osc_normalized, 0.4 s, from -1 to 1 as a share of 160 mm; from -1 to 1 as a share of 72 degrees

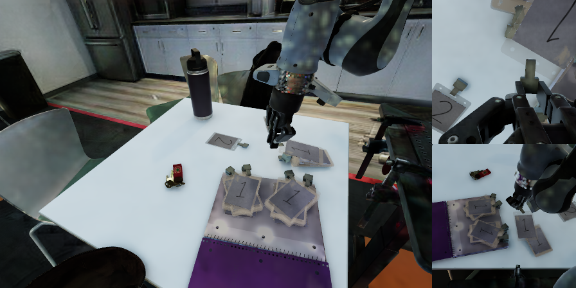R 479 50 95, 14 0 -99, -55 83 -7, 20. Camera 403 541 467, 37 -70 -61, -91 -42 -7

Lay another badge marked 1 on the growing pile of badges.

[-0.150, -0.139, -0.200, 0.001, -0.007, 0.075, 1.00]
